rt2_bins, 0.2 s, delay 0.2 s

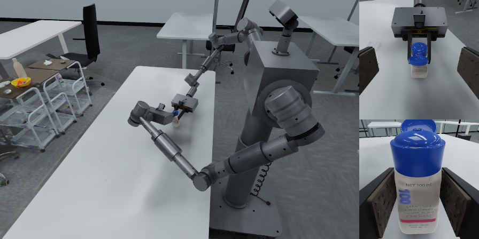R 395 -122 88, 34 92 -22, 94 -35 0, 37. L 428 -34 180, -30 -85 -42, -94 34 -1, 78. Camera 247 849 833, 10 -78 -62, -99 -13 0

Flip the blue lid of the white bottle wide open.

0 128 128 125 128 128 128 255 128 128 128 128 128 128 0
